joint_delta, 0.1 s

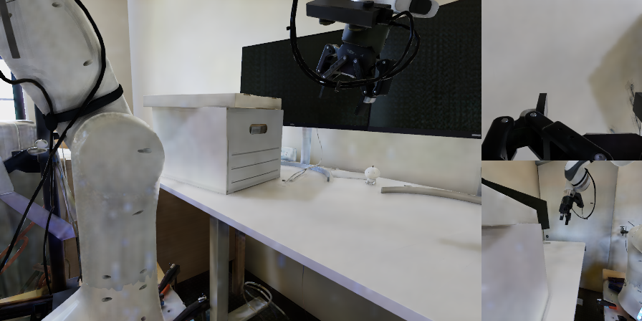R joints -2 -26 -19 -125 14 98 -20, 405 -89 263, 7 36 -93, -1 93 36, 88. Camera -59 -438 248, 54 82 -18, 84 -55 2

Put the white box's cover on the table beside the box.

R531525464517600425465500
